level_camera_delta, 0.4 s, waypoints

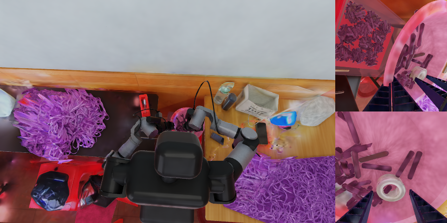R 168 1264 292, -3 100 4, 100 3 -2, 62. L 46 1263 307, 54 81 21, 76 -58 29, 4. Camera 1333, 1 95 32, 100 -1 0

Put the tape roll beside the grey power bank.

R500509501500500500447 L500500500500500500496
